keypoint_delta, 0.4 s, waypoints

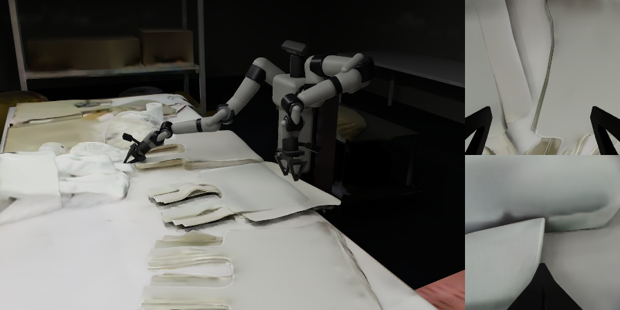R -498 788 2049, -75 61 -23, -29 1 96, 0. L 205 634 1530, 4 99 -16, 28 -17 -94, 89. Camera 820, 0 34 94, 100 0 0

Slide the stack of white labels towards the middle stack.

R502499492500500499500499499 L500500500501499496498501505
